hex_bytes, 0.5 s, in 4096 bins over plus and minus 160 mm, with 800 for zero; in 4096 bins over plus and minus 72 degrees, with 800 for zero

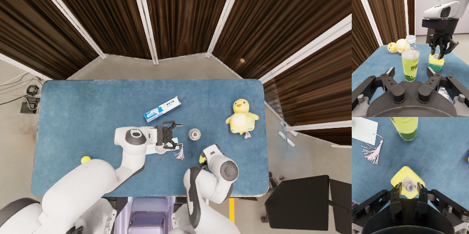R 197 959 -114, 0 100 0, 89 0 46, 41. L 38 906 21, 92 39 3, 2 4 -100, 85. Camera 1048, 1 99 13, 100 -1 0

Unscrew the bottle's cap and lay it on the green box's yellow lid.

7E87FF52E8047FF7F370A8027FB7FF802800801000
